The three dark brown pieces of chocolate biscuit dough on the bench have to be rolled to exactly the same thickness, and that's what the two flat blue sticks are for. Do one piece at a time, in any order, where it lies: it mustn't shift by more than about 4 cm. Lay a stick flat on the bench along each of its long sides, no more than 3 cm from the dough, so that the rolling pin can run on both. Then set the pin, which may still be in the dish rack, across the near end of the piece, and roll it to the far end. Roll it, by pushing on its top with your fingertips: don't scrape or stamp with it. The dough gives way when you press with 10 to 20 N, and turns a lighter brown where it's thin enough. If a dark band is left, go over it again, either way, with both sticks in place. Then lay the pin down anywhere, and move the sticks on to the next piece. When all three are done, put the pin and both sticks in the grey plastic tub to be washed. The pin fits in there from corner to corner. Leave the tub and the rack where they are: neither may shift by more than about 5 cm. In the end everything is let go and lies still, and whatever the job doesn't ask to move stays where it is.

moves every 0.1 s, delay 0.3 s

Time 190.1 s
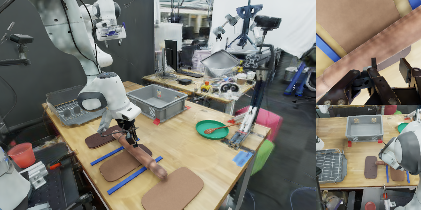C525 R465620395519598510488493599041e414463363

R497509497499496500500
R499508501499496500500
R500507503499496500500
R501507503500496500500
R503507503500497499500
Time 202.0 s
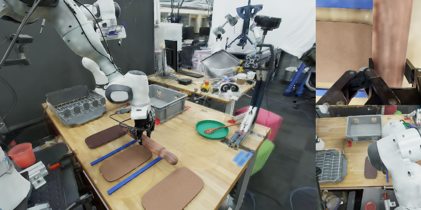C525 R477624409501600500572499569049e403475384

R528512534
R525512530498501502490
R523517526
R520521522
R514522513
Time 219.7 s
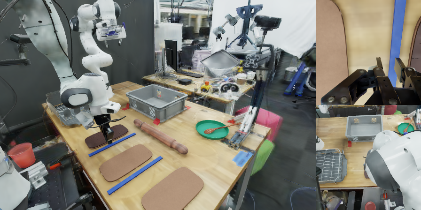C525 R431624407502600500435502576027e393462374

R517488462
R521487458
R516488466
R517487465
R517487464
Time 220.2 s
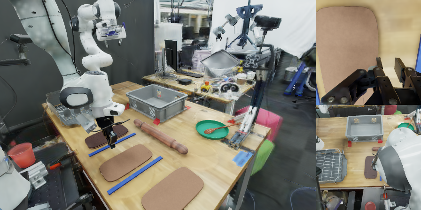C525 R440621392502600499435502576027e397457366

R520487459
R514488467
R515489465
R515489465501498502500
R518490461501498502500
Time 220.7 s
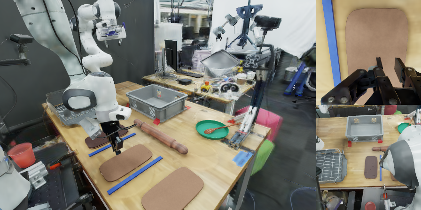C525 R448620382502600499435502576027e402456362

R514490468
R513492469501499502505
R511493474501499502505
R510494476501498502500
R510495479
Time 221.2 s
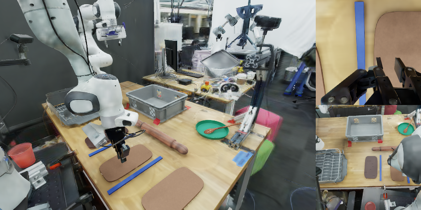C525 R457619369502600498435503576027e407456357

R509495482
R506495487
R504499492
R502502496
R501505498
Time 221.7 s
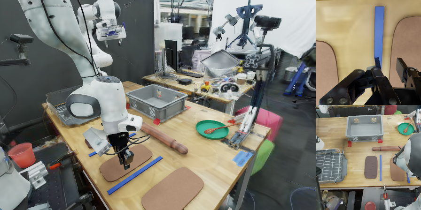C525 R461619361502600498435503576032e410456354

R501507498
R502510497
R503510497
R503509497
R504506497
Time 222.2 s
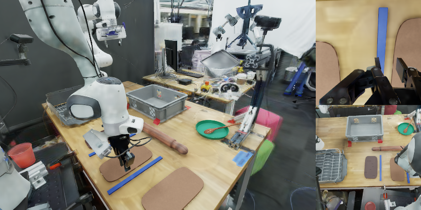C525 R461620361501600500434501575032e411456353

R503504498
R503503498
R503502498
R503502498
R502502498
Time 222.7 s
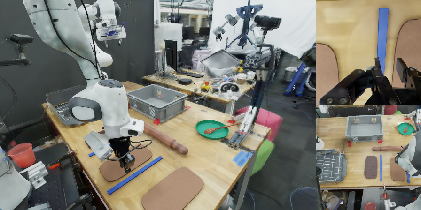C525 R461621360500600500434500575032e413457353

R501501499
hold
hold
hold
hold
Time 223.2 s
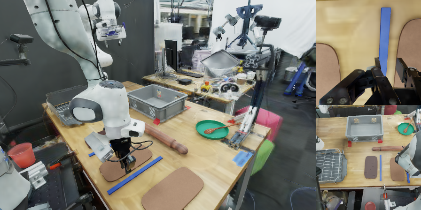C525 R462622360500600499434501575032e415458353

R499512499
R498525498
R498537497
R500546496
R502539497
R502530499
R503517501
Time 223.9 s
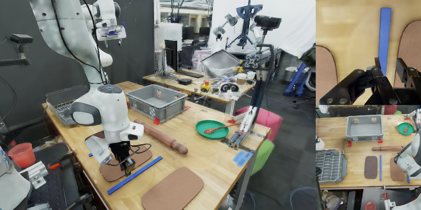C525 R461628360501600500433501574032e421462353

R502508503
R501501503
R501500502
hold
hold
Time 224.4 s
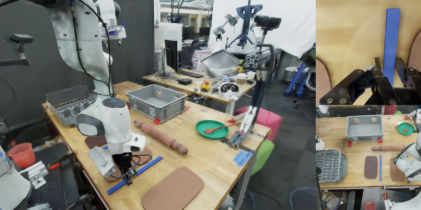C525 R461636359500600499434501575032e430469353

hold
hold
hold
hold
R500500500501501500468
R500500500501501500468
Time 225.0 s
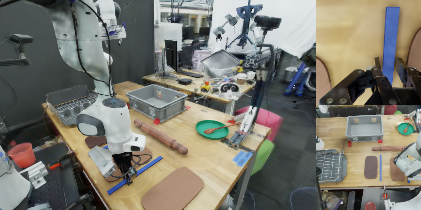C525 R461636359500600499434501575032e430470353

R500500500500500500470
R499501499500500501482
R499501499500500501482
R499501499500500501482
hold
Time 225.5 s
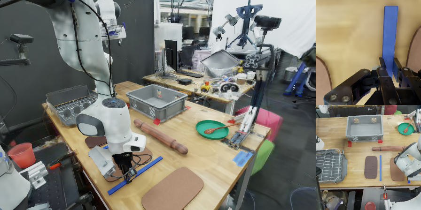C525 R462636359501600500434500575018e431469352

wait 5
R499497499
R499494499
R499484499
R499474499
R491466511
R482460524
R476461530
R468466534
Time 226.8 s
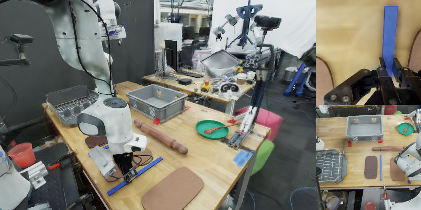C525 R462635358499600499434500575018e427468354

R464472534
R463477535
R470481526
R471483526
R471483528
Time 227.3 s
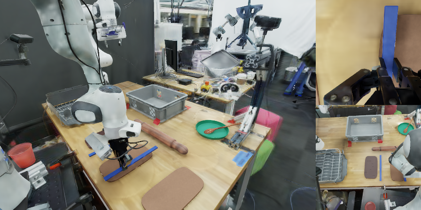C525 R454628371499600500433500574018e416462360

R468483532
R473483526
R471484528
R470484529
R467485532
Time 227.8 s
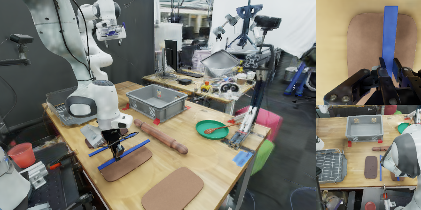C525 R446626382499600499433500574018e408461365

R473485527
R472486529
R473487532
R471488536
R477489531
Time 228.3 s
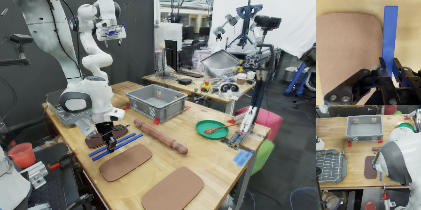C525 R435625393500600499433501575018e399460369

R475490533
R475492533
R472494537
R478495530
R477498531
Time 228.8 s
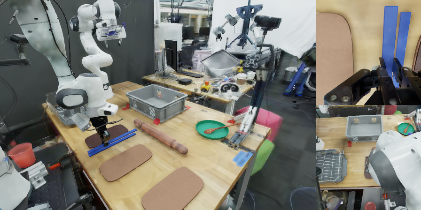C525 R425624405500600500433500575018e392460372

R477501532
R475503536
R480503530
R479504531
R478505533
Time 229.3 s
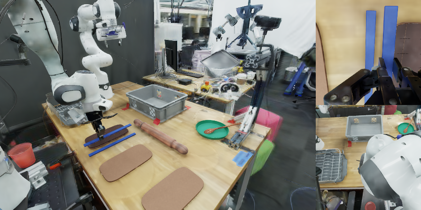C525 R417624416499600501434499575018e386461375

R475506537
R480504531
R479506532
R480506531
R480506531
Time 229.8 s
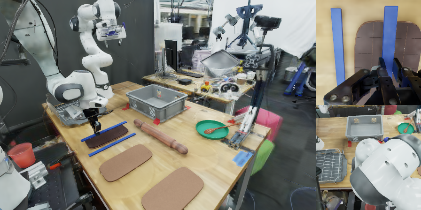C525 R407626427499600501434499575018e379464379

R481505530
R487504521
R490503518
R492502515
R493501514
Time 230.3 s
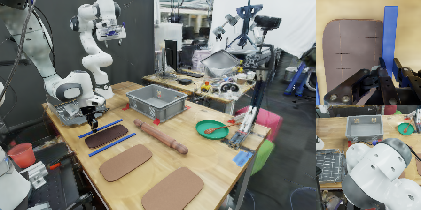C525 R398628439499600501433499575018e374468384

R493500513
R493500512
R494500511
R494500510
R494500510
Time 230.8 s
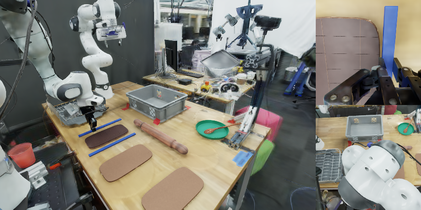C525 R395630443499600501433499575018e372471386

R495499508
R497498506
R498498504
R499497503
R500497502
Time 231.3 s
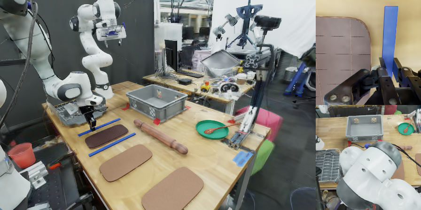C525 R394631445499600501433499575018e370472387

R499497502
R499498501
R499498500
hold
hold
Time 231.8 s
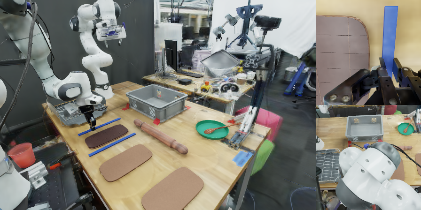C525 R393630446500600500434500575018e370472387

hold
R499503500500501500490
R498508501
R498511501
R498514501
R497515502
R497515503
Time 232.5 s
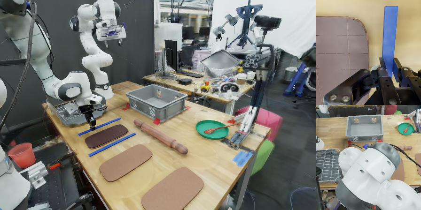C525 R393631446500600500435500576018e369473387

R498513504
R499510504
R499508504
R499506504
R499505504502502500514
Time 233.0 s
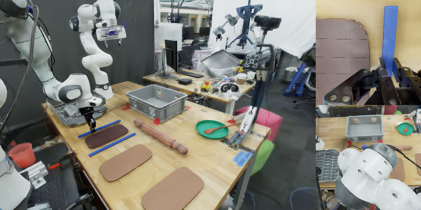C525 R393634445501600498434502575018e369475389

R499505504502502500509
R499505504502501500509
R499505503
R500504502
R500502501
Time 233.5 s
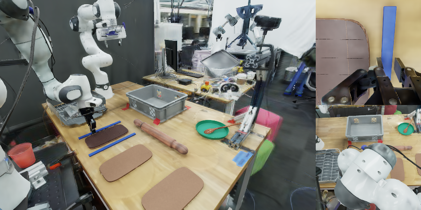C525 R393634446501600498435502576026e369475389

hold
hold
hold
hold
hold
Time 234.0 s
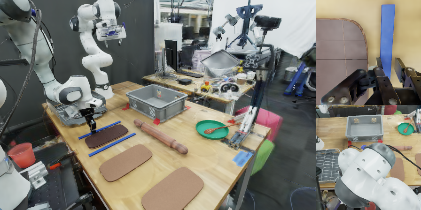C525 R393636447501600500436501577027e369476390

R500496500
R500492499
R500479499
R500466499
R514454495500506500500
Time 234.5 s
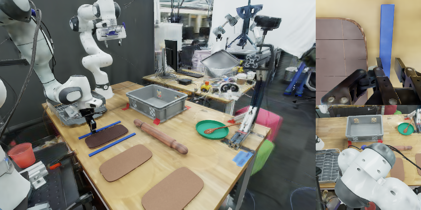C525 R393636447501600500435501576027e369476390

R526447489499513501500
R537455481498518501507
R543465476497521502507
R536477476497519501506
R536485477497520501500
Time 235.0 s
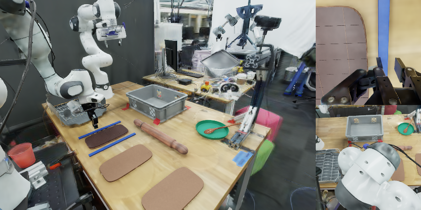C525 R400625450501600502442499581027e370471386

R537488479498521501500
R532489481498519502500
R535488482498520502507
R536487483498522502507
R532487487499520502507
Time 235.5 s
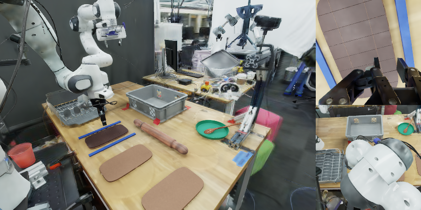C525 R416620445502600501462500593034e374467383

R534487489499521503500
R536487490499522503500
R533489491499520503500
R536490491499521502508
R539492490499522502508
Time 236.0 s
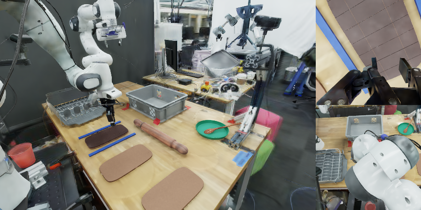C525 R430618440502600500485500599041e379467383

R535494491499520502507
R538496491498520501500
R542497491498521501500
R538499492498520501500
R541499492498521501507
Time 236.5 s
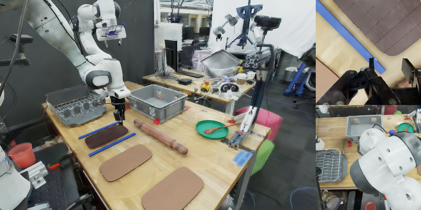C525 R445615438501600501508498600049e384467383

R543500491498522501508
R538500492498520501506
R541500492498520501500
R543500492497521501500
R539500492497520501500
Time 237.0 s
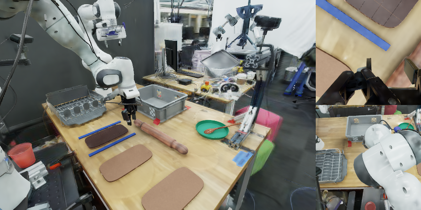C525 R458614435501600502529498596056e388470384

R542500492498521501508
R544501492498522501508
R540501492498520501507
R538502492497518501500
R533503493497516501500
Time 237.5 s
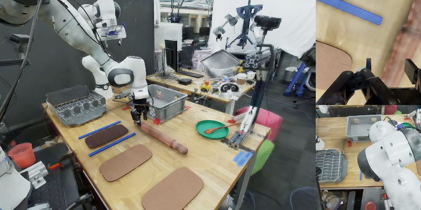C525 R473614433501600502550498587060e394474386

R528503494498515501500
R524503495498513501500
R519502495498511501500
R514504496497508501500
R509506496497506501500
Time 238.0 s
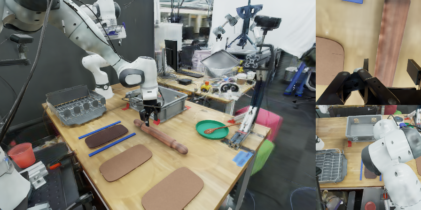C525 R486615430501600502566498575064e400479389

R506508497497505501500
R505510496498505501500
R505510496498505501500
R505509497498504501500
R504506498498504501500
